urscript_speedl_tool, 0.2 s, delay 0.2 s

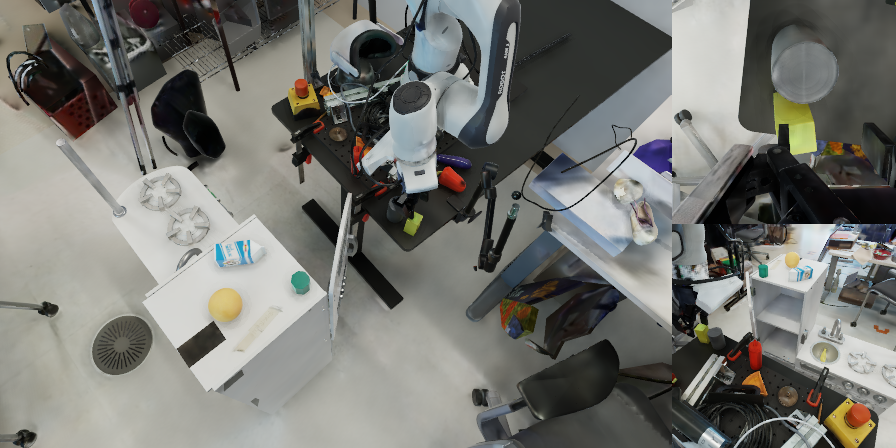R 191 906 505, 17 98 -8, 64 -4 77, 56. Camera 1535, 0 89 45, 100 0 0

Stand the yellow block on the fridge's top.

speedl(in_tool([-0.002, -0.005, -0.001, 0.01, -0.01, -0.01]), a=5)
rq_move(94)
